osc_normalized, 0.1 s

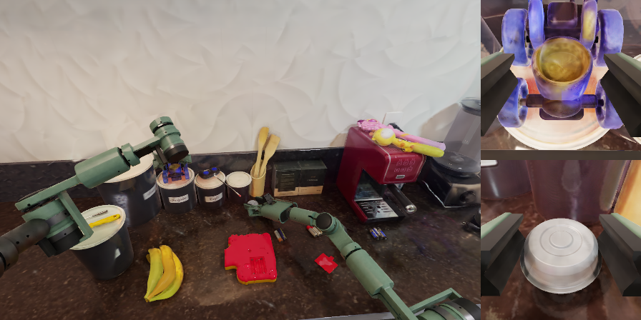R 806 -50 40, 69 62 -38, 66 -75 -2, 50. L 837 252 211, 62 18 -76, 28 -96 0, 58. Base. Camera 98 -2 690, 85 0 -53, -1 -100 -1

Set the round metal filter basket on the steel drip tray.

[0.003, -0.127, 0.087, 0.005, 0.011, -0.063, 0.79, -0.065, -0.009, 0.096, 0.002, 0.004, -0.003, -0.55, 0.000, 0.000, 0.002]
